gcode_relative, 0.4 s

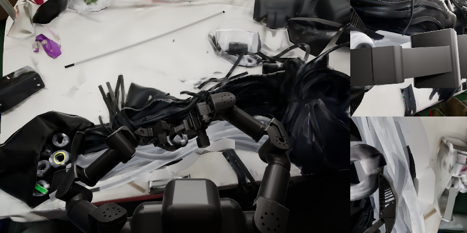R 399 6 154, -17 45 -88, -15 87 47, 94. L 406 -1 155, 12 -82 -55, -99 -15 0, 83. Camera 43 50 1207, 42 -3 -91, -4 -100 1

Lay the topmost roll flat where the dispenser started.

T1 G91 G1 X-1.9 Y4.6 Z-8.4 A0.0 B0.0 C0.0 S90.4
T2 G91 G1 X0.0 Y0.0 Z0.0 A0.0 B0.0 C0.0 S55.0
